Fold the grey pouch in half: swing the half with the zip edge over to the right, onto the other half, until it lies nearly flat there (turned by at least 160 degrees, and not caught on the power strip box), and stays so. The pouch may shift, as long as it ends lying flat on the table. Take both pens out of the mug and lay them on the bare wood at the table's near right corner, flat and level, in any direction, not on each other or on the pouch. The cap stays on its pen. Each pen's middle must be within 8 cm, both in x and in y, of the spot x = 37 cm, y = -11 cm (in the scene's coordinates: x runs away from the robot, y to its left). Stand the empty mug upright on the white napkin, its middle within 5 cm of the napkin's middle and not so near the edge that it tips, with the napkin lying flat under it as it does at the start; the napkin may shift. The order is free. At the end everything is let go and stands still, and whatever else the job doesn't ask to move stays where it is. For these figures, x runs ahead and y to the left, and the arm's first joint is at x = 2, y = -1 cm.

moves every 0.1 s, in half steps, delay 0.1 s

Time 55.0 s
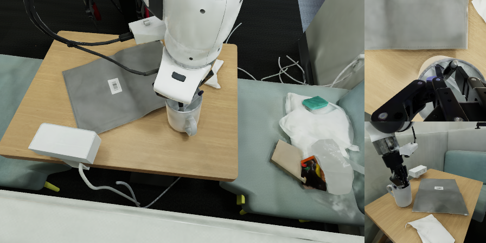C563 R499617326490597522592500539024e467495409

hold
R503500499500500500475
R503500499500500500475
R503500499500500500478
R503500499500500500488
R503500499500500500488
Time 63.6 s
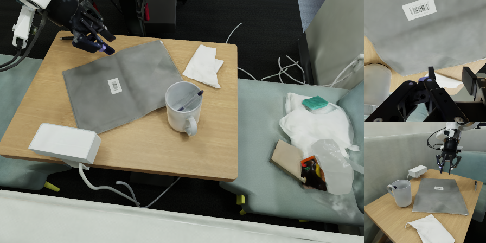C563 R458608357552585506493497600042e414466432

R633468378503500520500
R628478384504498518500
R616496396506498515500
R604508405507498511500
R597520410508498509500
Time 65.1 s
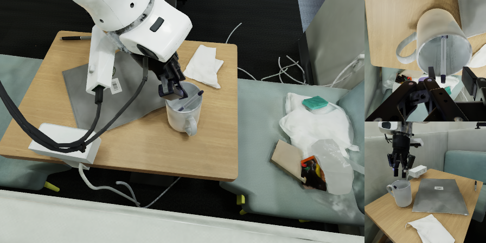C563 R501602320536593507492495600042e440482411

R505506503
R504504500
hold
hold
hold
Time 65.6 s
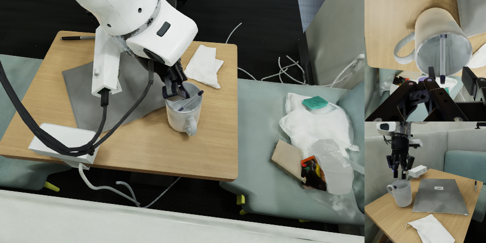C563 R502603320534593509491494599042e441483411

hold
hold
hold
R505512503499500497481
R509526505498502495481
R513538505498502495484
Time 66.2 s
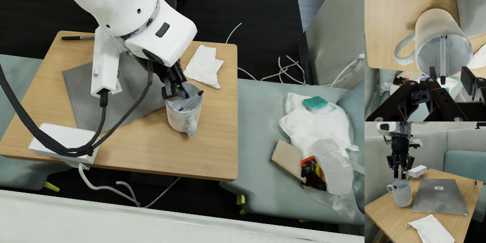C563 R502603320534593509492494599034e441484411

R517546503497502494493
R522546498494502494500
R525544496494500494500
R524538495494500494500
R523532492493500496500
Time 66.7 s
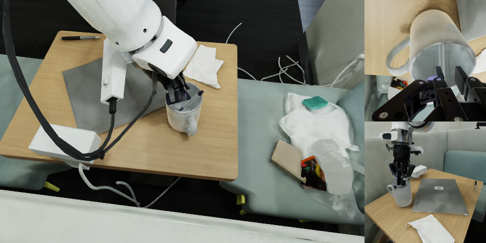C563 R504611322536593510492492599022e441487409

R520526489493500496500
R517522487492500498500
R514522487492500498500
R514522487492500498500
R510516487492500498500
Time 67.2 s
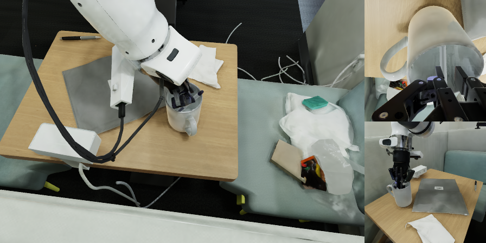C563 R506615323537592510492492599022e442490407

R507512488494500499500
R505506487493500501500
R503504486493498501500
R502502488493498501500
R504504489494498499500
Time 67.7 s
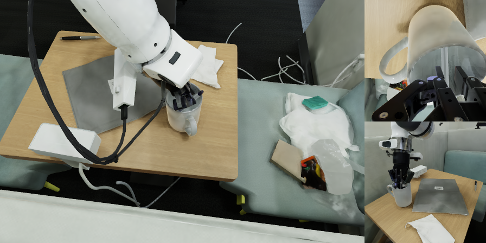C563 R507617323537592510493492599022e443491407

R503504490494498499500
R501504494
R499504497
hold
hold
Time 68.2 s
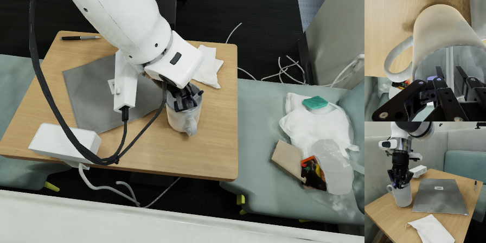C563 R507617321537593508492495600022e443492407

hold
hold
hold
R499498502500502500477
R499498502500502500477
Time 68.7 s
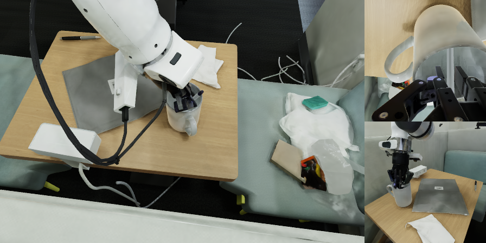C563 R507618321537593508492495600021e443492406

R501498503500502500480
R500498504500500500490
R500498504500502500491
R500498504500502500491
R500498504500500500491
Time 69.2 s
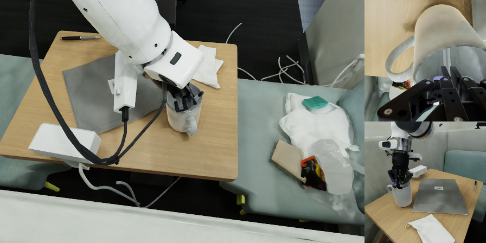C563 R507617321537593507492496600009e443492406

R500498504
R500498504
R500498504
R500498504
R505482503
R513464501
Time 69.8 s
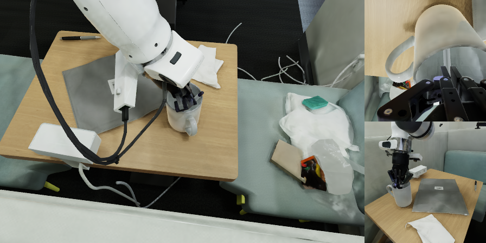C563 R508617321537593507492496600009e443492407

R524430498
R534400496
R530372501
R521354507506502501491
R501350514507500504491
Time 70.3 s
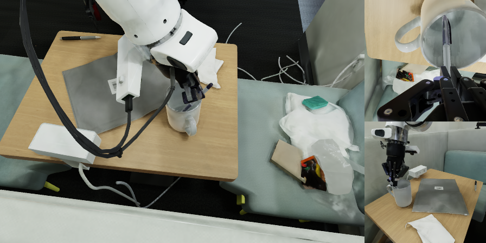C563 R512605319538592505491498600009e444486410

R484354523505500507491
R448404547501496519491
R418450571499492530491
R380502598497488542491
R355534611491486552491
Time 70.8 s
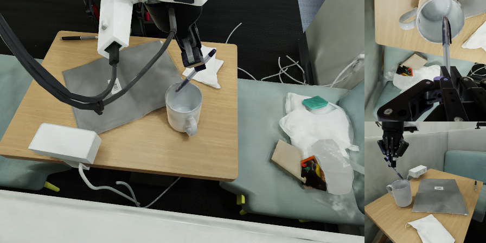C563 R508586323530595504489499599008e445472419

R344546614486484557491
R345546615484484557491
R350542615482484556491
R354536612481484554491
R358536608480484551491
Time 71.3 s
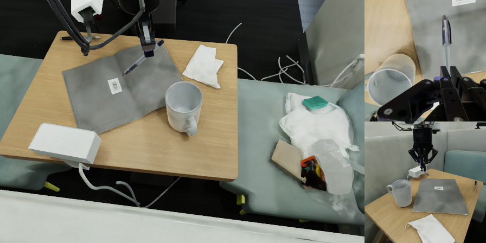C563 R479598343495600499478500597008e446461430

R362538606481484546491
R364542602483484543491
R368546600485486540491
R369550594485488535491
R373552587484488532491
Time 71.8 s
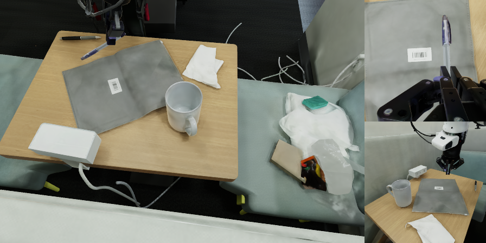C563 R451609365466593488467500594008e446456436

R374556580485490531491
R374560576486490529491
R377568571487490527491
R374574564486492529491
R390576544487492527491e513564425
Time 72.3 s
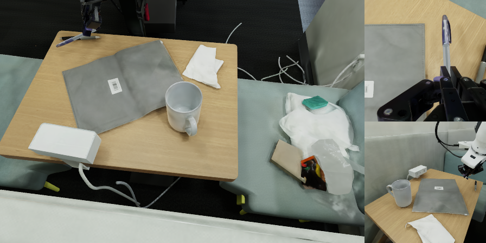C563 R426621386452585480460499592008e444458433

R410580525487494523491e514574418
R443576495488494516491
R470574472489494512491
R487564454491494508491
R494554446490494506491
